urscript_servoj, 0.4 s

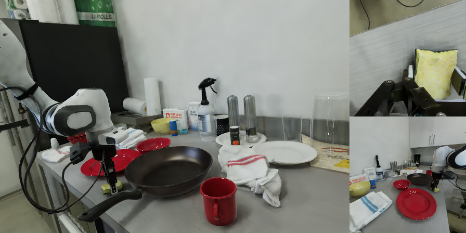R joints -3 6 5 -142 -2 149 22, 475 21 13, 0 0 -100, 30 95 0, 49. Camera 205 -622 373, 67 71 -21, 70 -70 -14
servoj([-0.0442, 0.1090, 0.0838, -2.4827, -0.0365, 2.6086, 0.3902])
rq_move(109)

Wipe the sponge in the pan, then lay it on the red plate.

servoj([-0.0319, -0.0698, 0.0881, -2.4641, -0.0086, 2.4125, 0.3651])
rq_move(230)
